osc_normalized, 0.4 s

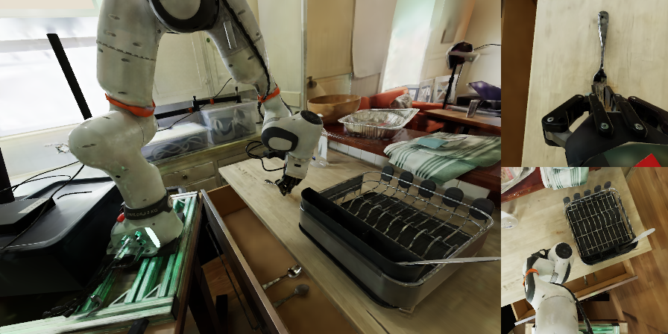R 456 145 33, -16 34 -93, 92 40 -1, 23. Camera 282 -537 497, 6 90 -44, 99 -11 -11

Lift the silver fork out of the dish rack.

[0.002, -0.003, -0.007, 0.002, 0.002, 0.000, 0.02]
